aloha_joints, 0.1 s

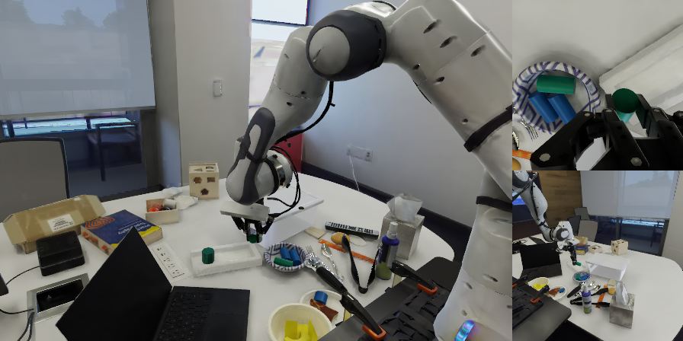R joints 25 46 -18 -113 11 160 58, 601 39 113, 5 -13 -99, 83 55 -3, 29. Camera -87 588 664, 73 -59 -34, -61 -79 3
[0.435, 0.807, -0.318, -1.977, 0.187, 2.788, 1.004, 0.33]

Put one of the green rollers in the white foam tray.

[0.528, 0.840, -0.361, -1.983, 0.086, 2.918, 0.971, 0.01]
